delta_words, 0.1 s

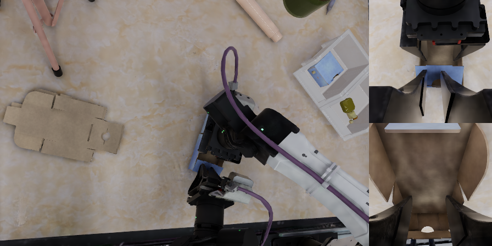R 236 689 -28, 0 100 -2, 95 -1 -32, 49. L 210 643 -71, 24 45 86, 95 4 -30, 22. Camera 703, 24 97 6, 97 -24 0

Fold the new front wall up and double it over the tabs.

R open 1 L right 10 away 7 cw 1 tipright 2 close 1
